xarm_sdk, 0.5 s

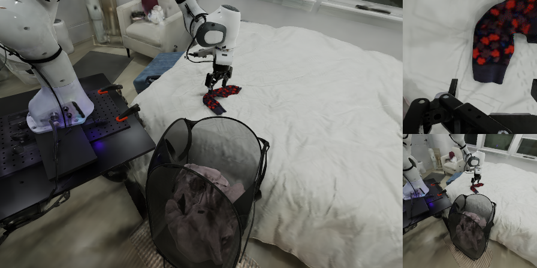R 575 -210 184, -1 -1 -100, 100 7 -1, 88. Camera -7 -753 722, 47 49 -73, 78 -62 8
arm.set_servo_cartesian([575.1, -209.5, 183.8, -179.2, 0.3, 94.1])
arm.set_gripper_position(850)

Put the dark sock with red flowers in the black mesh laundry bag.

arm.set_servo_cartesian([580.4, -212.1, 185.0, -179.8, 0.2, 92.9])
